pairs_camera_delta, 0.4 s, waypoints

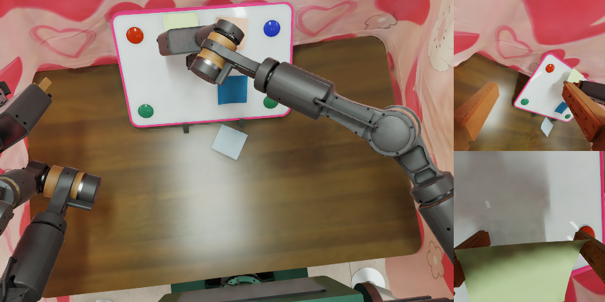R -100 -241 977, -37 -15 91, -92 19 -34, 70. L -351 -109 791, 11 -63 77, 82 -38 -43, 53. Camera 1132, 0 -17 -98

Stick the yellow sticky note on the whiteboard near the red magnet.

R: position x=-1 y=-2 z=+5 rotation rx=+0.5 ry=+0.2 rz=-0.4 grip=-10 | L: position x=+0 y=+0 z=+0 grip=-1
